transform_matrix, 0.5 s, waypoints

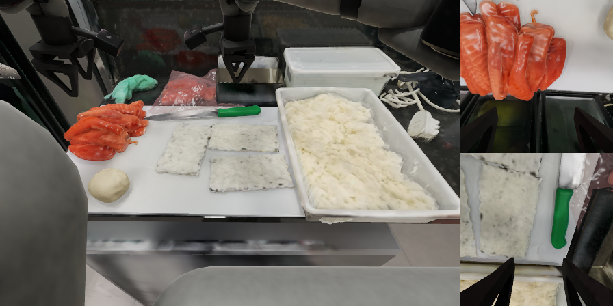R 589 50 180, 10 1 -99, 99 13 10, 44. L 516 389 194, 0 9 -100, -100 -4 -1, 69. Base. Camera 66 60 444, 69 1 -72, 0 -100 0
right matrix: -0.135 0.985 0.104 0.589 0.991 0.134 0.015 0.050 0.001 0.105 -0.995 0.180; gripper: 0.044
left matrix: 0.036 -0.999 0.003 0.516 -0.995 -0.035 0.091 0.389 -0.091 -0.006 -0.996 0.194; gripper: 0.069
base: 0.000 0.000 0.000

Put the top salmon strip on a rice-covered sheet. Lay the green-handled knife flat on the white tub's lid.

right matrix: -0.135 0.985 0.103 0.588 0.991 0.134 0.015 0.050 0.001 0.104 -0.995 0.180; gripper: 0.045
left matrix: 0.038 -0.999 0.004 0.516 -0.995 -0.038 0.092 0.390 -0.092 -0.008 -0.996 0.194; gripper: 0.070
base: 0.023 0.003 0.002
